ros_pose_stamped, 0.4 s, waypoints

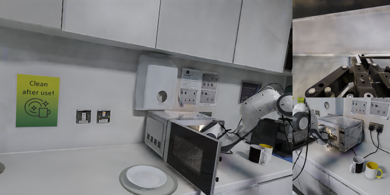R 792 82 53, 84 -34 -41, 38 93 0, 8. Camera -121 975 474, 86 -50 -10, -49 -87 11
pose: {position: {x: 0.7920, y: 0.0824, z: 0.0535}, orientation: {x: 0.161, y: 0.825, z: -0.104, w: 0.532}}
gripper: {position: 0.0078}

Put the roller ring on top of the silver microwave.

pose: {position: {x: 0.7819, y: 0.0848, z: 0.0854}, orientation: {x: 0.161, y: 0.829, z: -0.103, w: 0.526}}
gripper: {position: 0.0000}
